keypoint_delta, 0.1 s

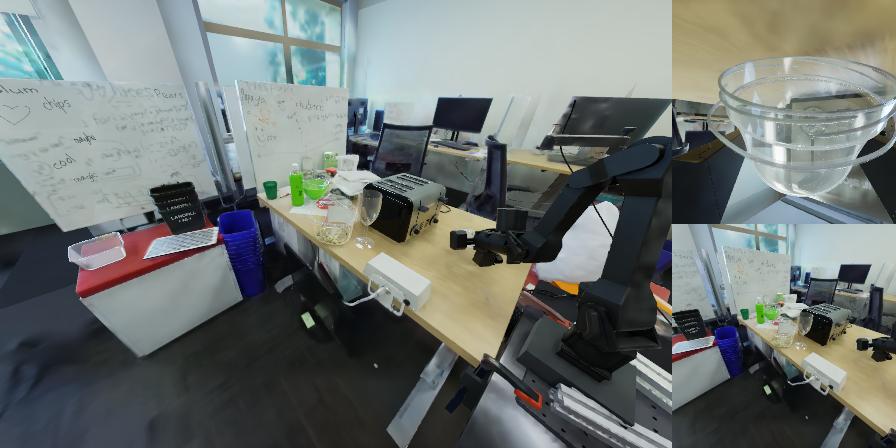R 475 407 597, -5 44 90, -100 3 -8, 74. Camera 476, 1 53 85, 100 -2 0

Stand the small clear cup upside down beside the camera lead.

R501509490496499501505499502
